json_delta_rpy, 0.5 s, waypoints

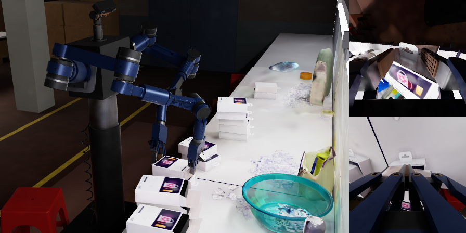R 462 -138 102, -19 25 -95, -16 -96 -22, 0. L 277 -100 92, 14 -59 -80, 14 81 -57, 51. Camera 934 -1679 946, -32 88 -34, 94 34 0

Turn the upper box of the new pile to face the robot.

{"right": {"position": {"x": 0.2, "y": 16.3, "z": -5.6}, "rotation": {"roll": -0.1, "pitch": 0.7, "yaw": 9.6}}, "left": {"position": {"x": -1.4, "y": -17.4, "z": -4.0}, "rotation": {"roll": 0.1, "pitch": 0.6, "yaw": 8.3}, "grip": 0.66}}
